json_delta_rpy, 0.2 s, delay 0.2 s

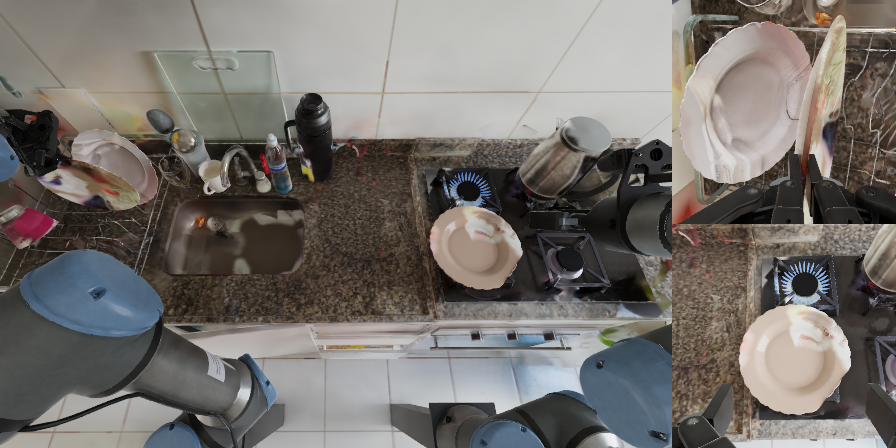R 370 -372 424, 50 1 -87, -1 -100 -1, 88. L 597 651 304, 30 7 -95, -95 -4 -30, 5. Camera 114 6 915, 45 0 -89, 0 -100 0

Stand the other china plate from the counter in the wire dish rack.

{"left": {"position": {"x": 2.8, "y": 0.5, "z": -10.1}, "rotation": {"roll": 0.0, "pitch": 0.8, "yaw": 0.0}, "grip": 0.00}}
